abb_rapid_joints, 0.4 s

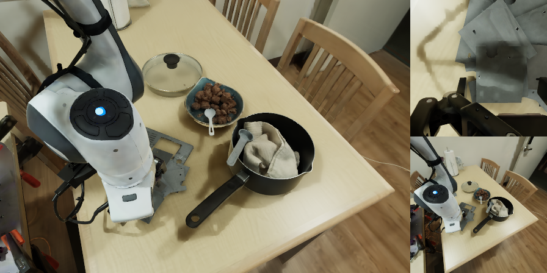R joints -24 24 9 -151 40 174 0, 362 -118 28, 2 13 -99, 82 56 9, 84. Camera 372 -392 586, 27 55 -79, 92 -40 4
MoveAbsJ [-23.9,24.5,8.6,-151.5,40.2,173.6,0.3], vmax, fine, tool0;
g_MoveTo 83.7;

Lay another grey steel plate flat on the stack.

MoveAbsJ [-19.8,18.3,4.1,-154.1,37.1,170.2,4.0], vmax, fine, tool0;
g_MoveTo 87.6;
